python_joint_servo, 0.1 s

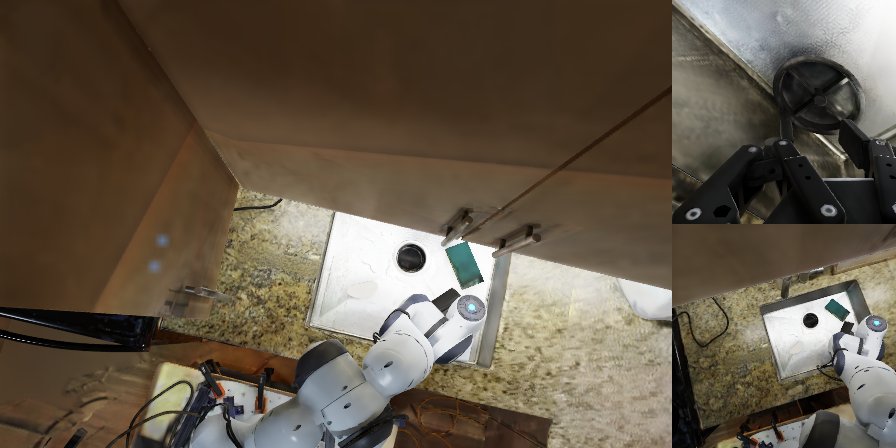R joints -37 42 -11 -111 -10 145 98, 357 -457 83, -26 -8 -96, 69 -71 -13, 38. Camera 329 -133 1761, 17 4 -98, 22 -98 0
arm.servo_j([-0.639, 0.735, -0.197, -1.938, -0.173, 2.534, 1.710])
arm.gripper.move(0.038)

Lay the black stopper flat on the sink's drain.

arm.servo_j([-0.643, 0.756, -0.193, -1.926, -0.170, 2.543, 1.708])
arm.gripper.move(0.039)
